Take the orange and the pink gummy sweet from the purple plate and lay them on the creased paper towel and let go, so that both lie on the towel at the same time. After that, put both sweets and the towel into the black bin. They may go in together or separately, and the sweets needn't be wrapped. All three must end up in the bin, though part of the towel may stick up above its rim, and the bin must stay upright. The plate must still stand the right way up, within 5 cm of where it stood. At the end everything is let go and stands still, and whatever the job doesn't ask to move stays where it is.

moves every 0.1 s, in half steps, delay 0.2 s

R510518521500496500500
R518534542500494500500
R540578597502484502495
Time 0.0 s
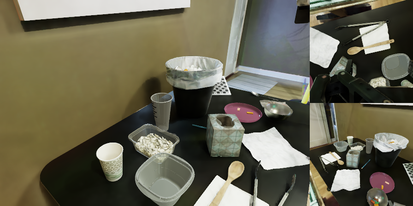C526 R571509346503600491417497444089e674451296

R558614643504478502495
R574644675502472502493
R583658686502470502500
R577650671502472502493
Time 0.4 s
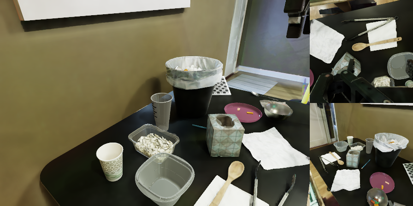C526 R579524366502600493424498435081e673449299

R570636656502472502500
R562622643502474502493
R558614641504474500500
R558612641504474500493
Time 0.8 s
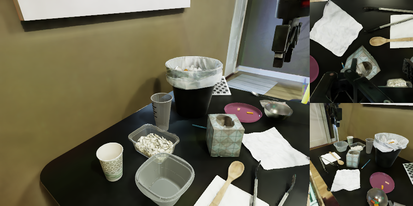C526 R589542386502600494431497427076e667445306

R560614643504474500500
R562616643502476500494
R561616647502476498500
R561614651502476498492
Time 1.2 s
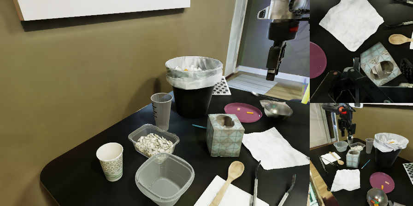C526 R598561408500600496442497419067e655441322

R560614657504474496500
R560616659504474498493
R558618659502476498500
R558618659502476498493
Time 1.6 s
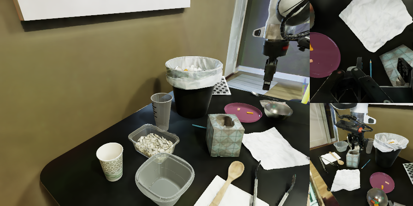C526 R606575425501600497450498413061e644442338

R558620661502476498500
R557622663502476500493
R555622663504476500500
R552624658504476500494
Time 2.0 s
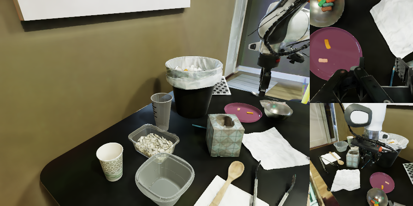C526 R616593447501600498462499408050e631451361

R547624652504476502500
R533622626502480502494
R523618605504484504500
R505592565504492504500
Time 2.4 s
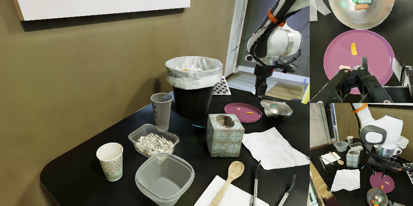C526 R624608464502600499471499404045e626462377

R493566531504500504500
R485530512
R483504504
R487488507
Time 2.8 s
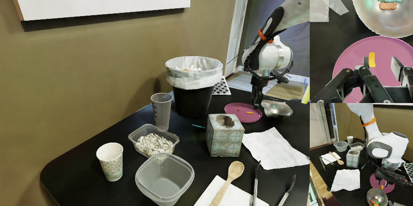C526 R625622469502600498473499404042e625473387

R493486509
R493486507
R495486508
R495486508
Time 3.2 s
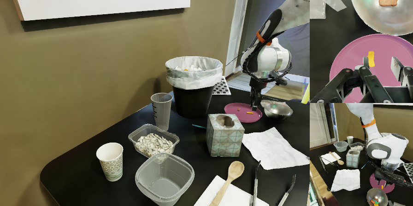C526 R624622469502600499473499404042e624473388

R495486508
R495486506
R496488502
R498492500
R500496496
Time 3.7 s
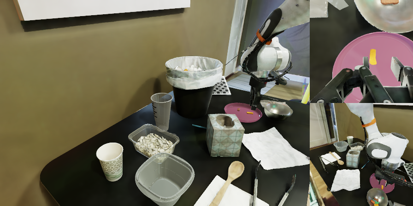C526 R624620470501600500472500404042e625473387

R503500494
R503502492
R503502492
R503502494
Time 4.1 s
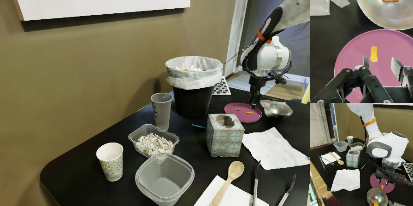C526 R624620470500600500472500404042e625473387

hold
hold
hold
hold
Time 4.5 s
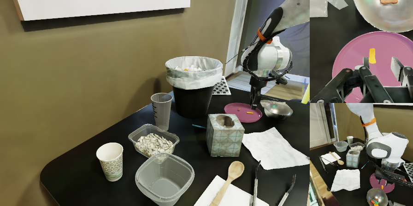C526 R624620470500600500473500404042e625472387

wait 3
R500504504500496500500
R497508508500494500500
R497510510500494500500
R499514514500492498500
R498518518500492498500
R500520520500492498500
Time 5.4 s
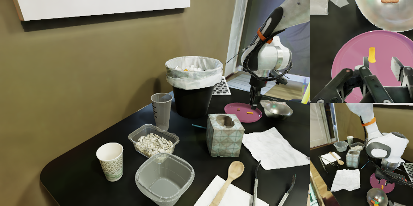C526 R623620470500600500475500403042e625472387

R500526524498492498500
R501530526498492498500
R501532526498494498500
R502534522498496496500
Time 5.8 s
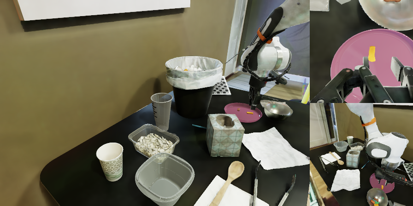C526 R623621470499600500479500402042e626473388

R502536520
R502534518
R502534518
R502536520
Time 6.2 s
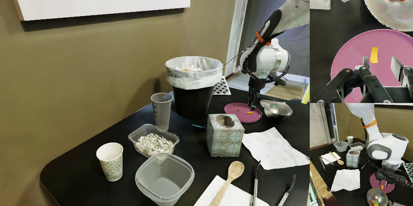C526 R623623471499600499479499402042e625475389

R502532520
R502534520
R502536518
R502534518
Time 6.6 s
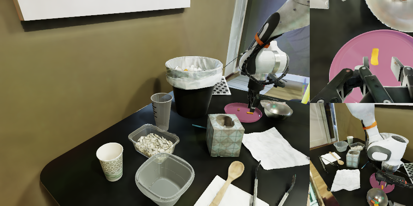C526 R623625471500600499479499402042e625476390

R504536519
R504536519
R502534518
R502534518
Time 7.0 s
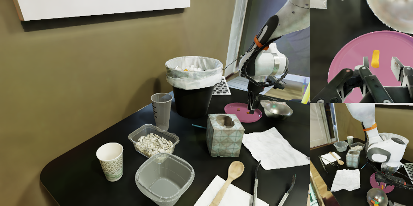C526 R623628471500600499479499402042e625478391

R502536518
R502534518
R502534518
R502536518
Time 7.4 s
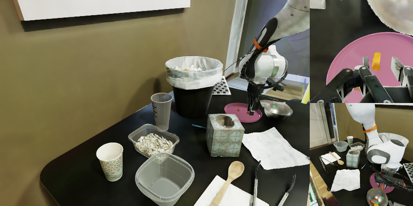C526 R623630471500600499479499402042e625479392

R500534518
R500536518
R500542518
R500500500500500500500
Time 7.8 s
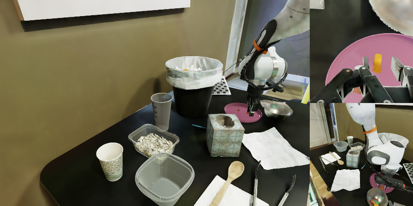C526 R623631471500600499479499402042e625480393

hold
hold
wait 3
R502500498500500500460
R502500498500500500460
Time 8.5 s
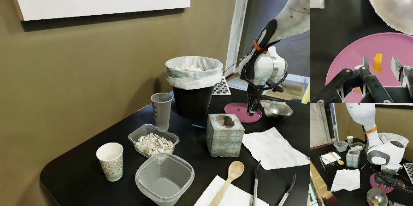C526 R623631471499600500479499402042e625480393

R502502498500500498462
R502504500500500498472
R502504500500500498482
R502504500500500498488
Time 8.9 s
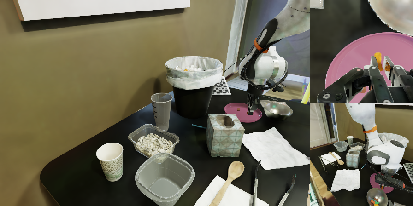C526 R623630471499600500479499402012e626480393

R502504500500500498488
R502504500500500498488
R502504500
R502504500
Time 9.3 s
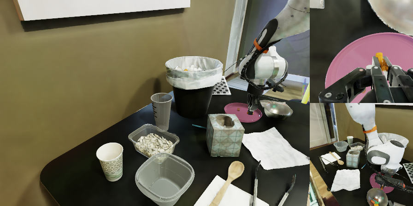C526 R623630471499600500480500402012e626480392

R502504500
R502504500
R500486500500494500490
R500468500500488500490
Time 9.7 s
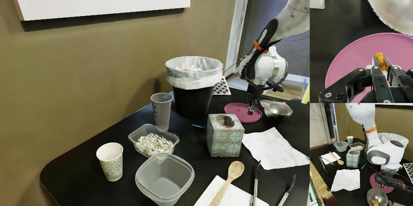C526 R623631471499600500479500402012e626480392

R498432482500474500490
R496396463498462500490
R488380386498442502490
R481378315496426502490
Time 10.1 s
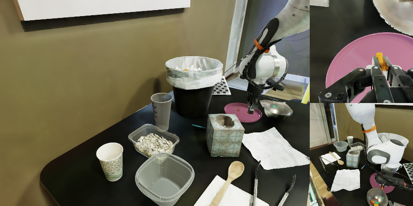C526 R623627471501600501488501401012e627475389

R476420268496424502490
R475460254498426502490
R480482265500430502490
R484488283500434502490
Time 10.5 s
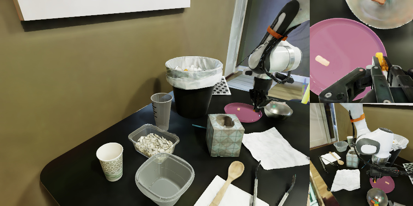C526 R620616446501600499522499403012e629462378

R490490308502438502490
R490492326502440502490
R492514364504452502490
R495540397502464500490
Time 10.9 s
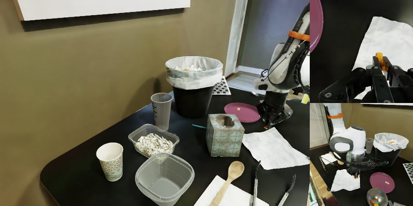C526 R617619412501600499554498416012e630454369

R499552456502484500490
R504560504502500500490
R507546533
R506532543500506498490
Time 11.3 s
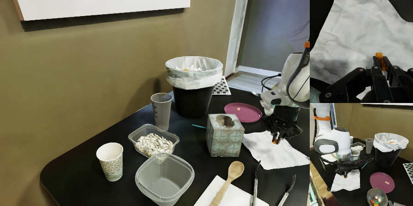C526 R616624401500600500562500421012e628456370

R506518541
R504508535
R505504527
R508504523
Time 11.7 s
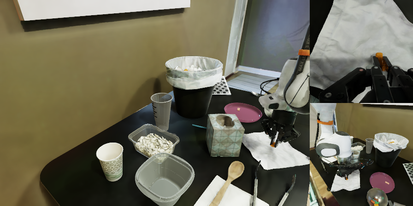C526 R616627403500600500561500421012e626458373

R508504521
R508504521
R506504517
R505506511
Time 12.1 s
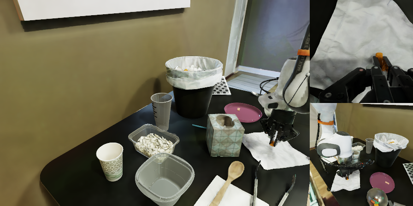C526 R616627405500600501560500420012e626459374

R504504504
R502502500
hold
hold
